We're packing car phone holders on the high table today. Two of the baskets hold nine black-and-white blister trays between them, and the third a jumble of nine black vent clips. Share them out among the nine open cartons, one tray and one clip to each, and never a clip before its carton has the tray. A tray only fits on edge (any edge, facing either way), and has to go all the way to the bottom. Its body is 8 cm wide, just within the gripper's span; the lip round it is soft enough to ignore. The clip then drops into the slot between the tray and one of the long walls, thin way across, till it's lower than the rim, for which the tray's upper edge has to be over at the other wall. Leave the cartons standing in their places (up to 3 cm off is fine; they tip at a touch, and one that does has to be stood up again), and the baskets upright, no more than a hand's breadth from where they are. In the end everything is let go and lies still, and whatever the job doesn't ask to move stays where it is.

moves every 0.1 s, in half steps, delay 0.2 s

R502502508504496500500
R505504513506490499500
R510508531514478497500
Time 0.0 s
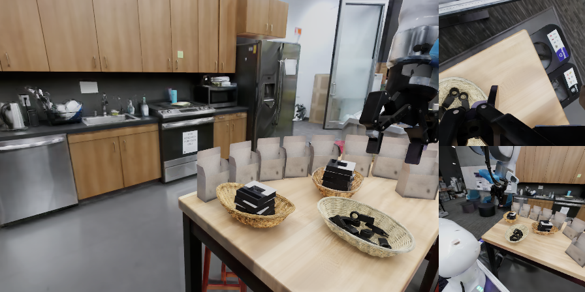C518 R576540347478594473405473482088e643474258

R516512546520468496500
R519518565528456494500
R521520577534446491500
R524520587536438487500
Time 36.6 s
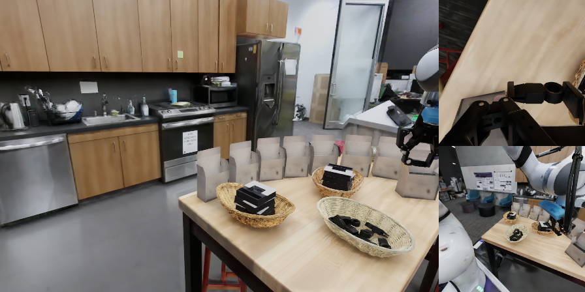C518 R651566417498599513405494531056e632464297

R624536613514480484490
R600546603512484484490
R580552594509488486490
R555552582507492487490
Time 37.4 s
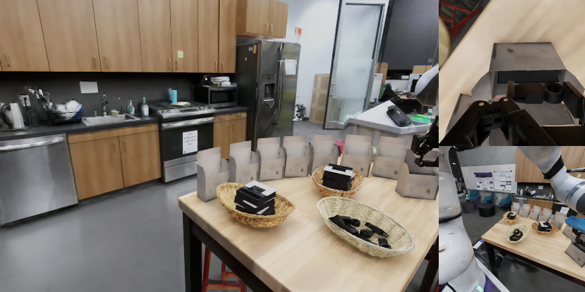C518 R674577435501598522402497518056e628469320

R518522542503498494490
R515514537503498494490
R513508534503500494490
R511504533506500494490
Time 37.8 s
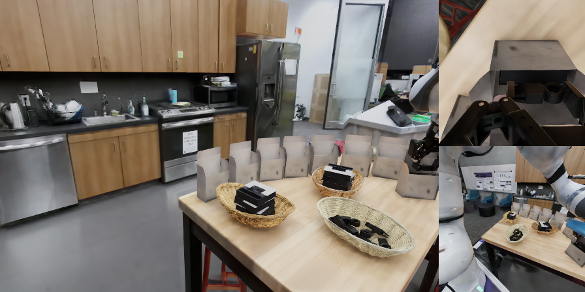C518 R675580437502598522402498517056e627470325

R510502531506500494490
R510504531504500495490
R509504529504500495490
R509506525
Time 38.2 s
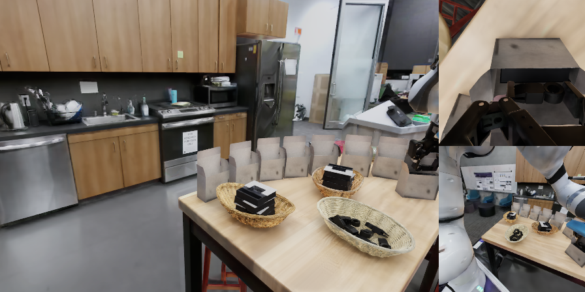C518 R675580438502597522402498517056e627471326

R507506517
R505504509
R502500504
hold
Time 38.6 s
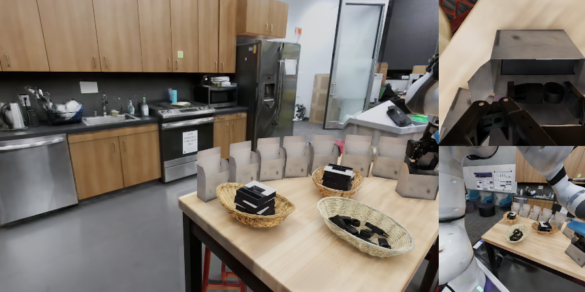C518 R676581442504597524402500518056e627472328

R499496498
R498496496
R498498496
R498498496
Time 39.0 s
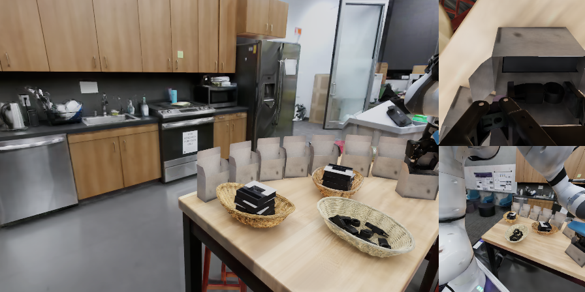C518 R677581442505597524402500518056e626472329

R498498496
R498498496
R498498496
R498498496
R498498496
R498498496
R498498496
R498498496
R498500496
R497500495
R497502495
R497502495
R498502496
hold
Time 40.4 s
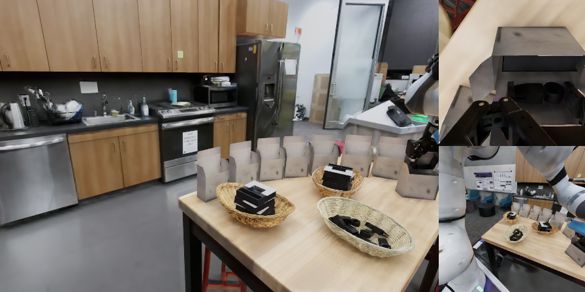C518 R676581442504597524402500518056e627472328

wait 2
R500506500498498501490
R497512499496498500490
R498516501
R501514502
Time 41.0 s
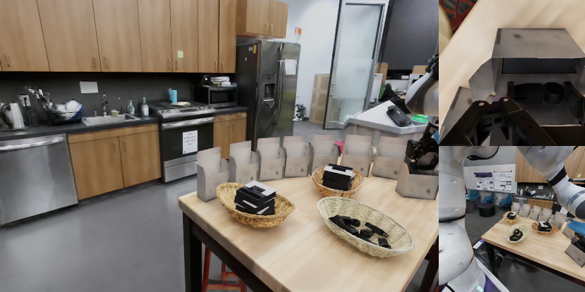C518 R676581441504597524401500517056e627472328

R502512504
R503512505
R503510505
R504510507
